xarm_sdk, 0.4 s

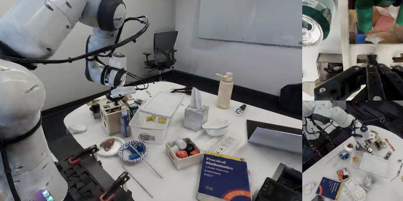R 541 411 142, 8 33 -94, -96 28 2, 0. Camera -17 -461 649, 63 64 -44, 70 -71 -2
arm.set_servo_cartesian([540.8, 410.9, 142.3, 179.0, 20.2, -106.8])
arm.set_gripper_position(0)

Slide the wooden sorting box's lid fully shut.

arm.set_servo_cartesian([528.2, 375.5, 132.5, 179.8, 20.1, -106.2])
